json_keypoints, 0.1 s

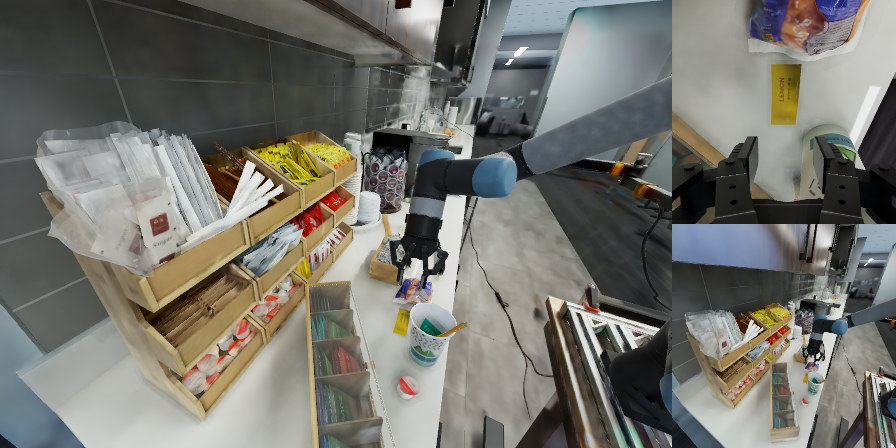R 481 43 110, -6 44 -90, -99 -14 0, 38. Camera 418 536 504, 42 -77 -47, -87 -49 2
{"arm": {"points": [488.2, -9.5, 217.6, 509.4, 47.0, 110.0, 452.1, 38.7, 109.9]}}

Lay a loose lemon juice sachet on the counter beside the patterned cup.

{"arm": {"points": [485.6, -13.0, 289.4, 506.9, 43.5, 181.7, 449.6, 35.2, 181.5]}}
